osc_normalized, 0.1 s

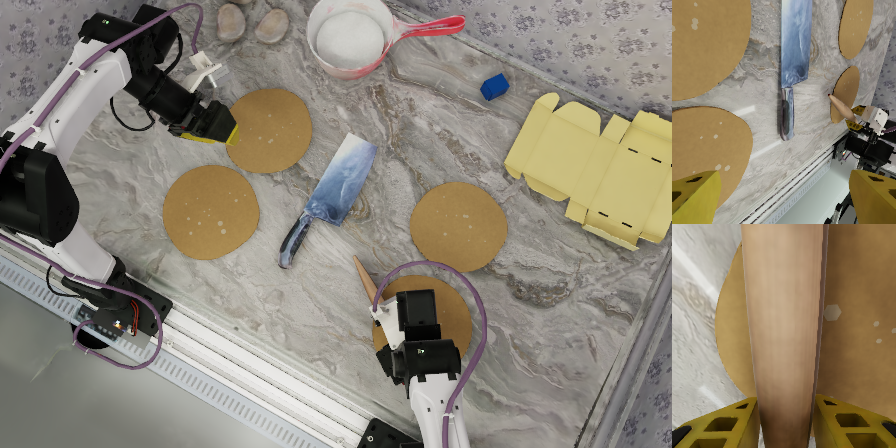R 154 -205 35, 2 3 -100, 83 -56 1, 26. L 310 237 161, 1 -72 -70, 3 -70 72, 70. Camera 104 -94 1062, 18 10 -98, 48 -88 0

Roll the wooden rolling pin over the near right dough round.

[0.000, 0.000, 0.000, 0.000, 0.000, 0.000, 0.58, 0.000, 0.000, 0.000, 0.000, 0.000, 0.000, -0.51]
